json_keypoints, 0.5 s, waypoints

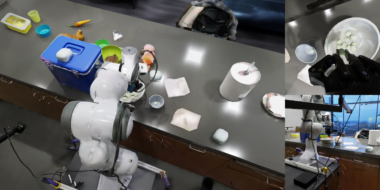R 471 62 125, 2 -1 -100, 33 95 0, 25. Camera -138 -203 1141, 49 16 -86, 32 -95 0
{"arm": {"points": [468.3, 63.0, 245.2, 463.6, 40.6, 125.3, 478.2, 82.7, 125.1]}}

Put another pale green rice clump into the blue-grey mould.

{"arm": {"points": [454.8, -86.1, 217.2, 448.3, -107.4, 97.2, 462.1, -64.8, 97.2]}}
